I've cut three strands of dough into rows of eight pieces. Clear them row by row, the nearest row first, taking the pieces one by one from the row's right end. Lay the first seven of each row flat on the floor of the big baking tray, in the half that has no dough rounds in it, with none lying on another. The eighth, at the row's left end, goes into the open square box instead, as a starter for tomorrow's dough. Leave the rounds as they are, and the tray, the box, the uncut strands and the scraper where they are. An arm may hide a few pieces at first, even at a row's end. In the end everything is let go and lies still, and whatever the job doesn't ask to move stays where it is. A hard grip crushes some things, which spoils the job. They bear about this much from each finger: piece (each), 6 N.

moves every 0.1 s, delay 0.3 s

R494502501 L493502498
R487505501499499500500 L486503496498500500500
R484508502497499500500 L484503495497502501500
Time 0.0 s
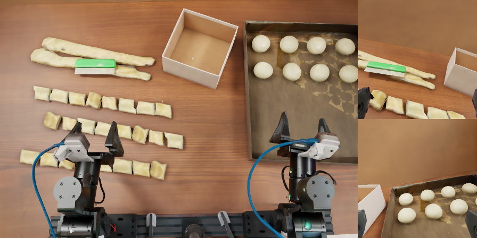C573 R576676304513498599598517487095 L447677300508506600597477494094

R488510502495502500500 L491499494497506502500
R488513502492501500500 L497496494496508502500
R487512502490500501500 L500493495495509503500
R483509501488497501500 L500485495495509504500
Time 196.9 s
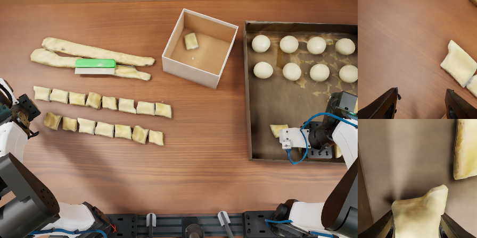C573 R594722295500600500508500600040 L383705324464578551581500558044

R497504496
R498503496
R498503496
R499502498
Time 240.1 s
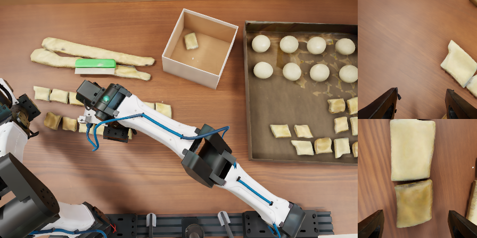C573 R456719310487599501519502598061 L383705324464578551581500558045

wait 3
R503509498500501499500
R506518496499502498500
R507521495499502497500
R505515497500502499500
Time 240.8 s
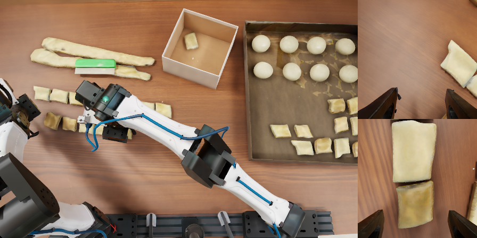C573 R456719310486599501520502598061 L383705324464578551581500558045

R501507500501501501495
R503505499501501500495
R500499501501500501495
R500498501501500501495
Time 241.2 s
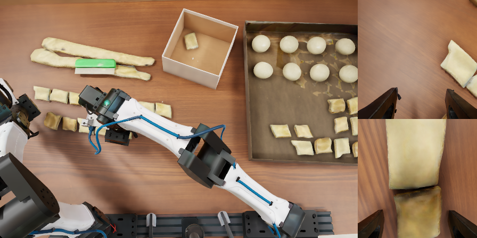C573 R456726309488599500522503598061 L383705324464578551581500558045

R500498501501500501495
R500498501501500501495
R501498501501500501495
R501498501501500500495
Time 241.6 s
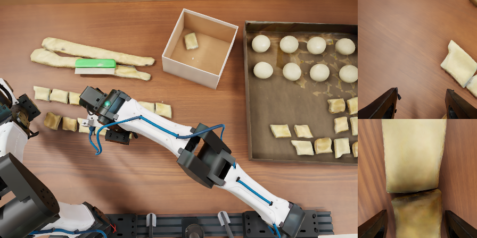C573 R456727310488599500522502598054 L383705324464578551581500558045

R502498500500500500495
R502498500500500500495
R502498500500500500495
R502498499500500500495
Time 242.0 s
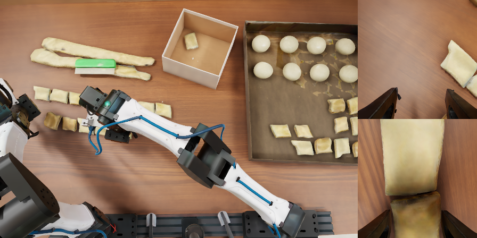C573 R456727310487599501522502598047 L383705324464578551581500558045

R502498499500500500495
R501498500500500500495
hold
hold
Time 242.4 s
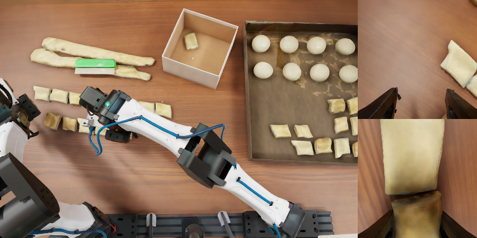C573 R456727310487599501522502598040 L383705324464578551581500558045

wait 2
R501491501
R501484501501500501500
R500470502502500503500
R498456503504500506500
R495458505504500507500
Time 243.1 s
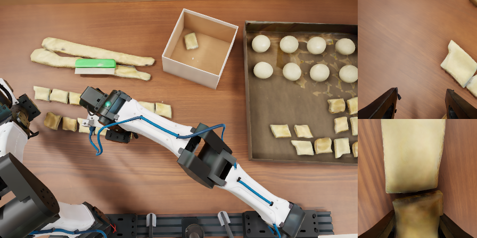C573 R456727309488599501522502598037 L383705324464578551581500558045

R495467505504500506500
R498483503502500503500
R499492502
R499493502
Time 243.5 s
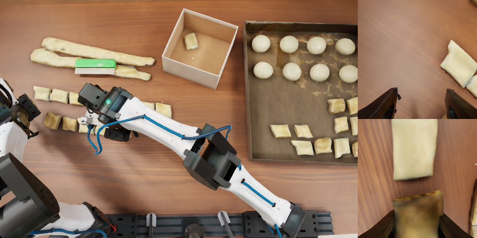C573 R456719309485599503522501598037 L383705324464578551581500558045

R499493502
R499493502
R499493503
R498493502
R498493502
R498494502
R497495502
R497496502
R498497501
